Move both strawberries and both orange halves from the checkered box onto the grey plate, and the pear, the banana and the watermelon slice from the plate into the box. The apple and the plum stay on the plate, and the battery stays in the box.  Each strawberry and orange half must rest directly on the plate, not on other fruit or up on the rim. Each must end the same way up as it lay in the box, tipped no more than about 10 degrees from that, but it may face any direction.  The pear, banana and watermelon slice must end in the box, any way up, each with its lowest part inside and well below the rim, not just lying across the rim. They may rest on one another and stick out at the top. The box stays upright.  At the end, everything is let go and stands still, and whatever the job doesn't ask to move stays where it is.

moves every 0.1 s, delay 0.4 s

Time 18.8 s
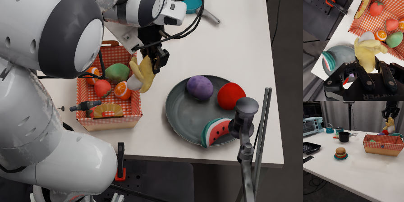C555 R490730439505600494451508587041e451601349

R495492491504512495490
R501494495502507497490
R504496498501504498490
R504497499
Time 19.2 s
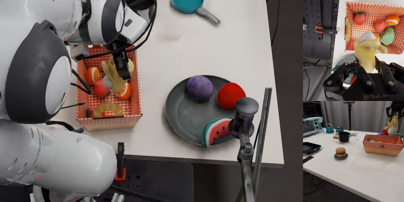C555 R475727433515599502485500599041e443602332

R503497500
R502497500
R502497501
R501497501
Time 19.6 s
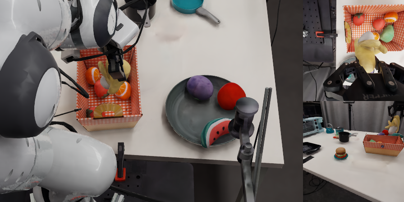C555 R474726431517598504492498600041e440603328

R501498500
hold
hold
hold
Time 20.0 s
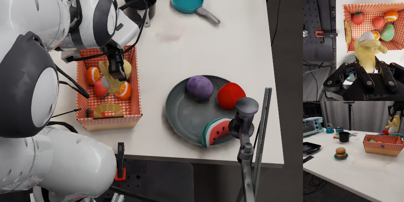C555 R475726431518598504493497600041e440603328

hold
R501507500
R502514499
R505532499501501501490
R508548499502501502490
R509561499502502502490
R509566499501502503490
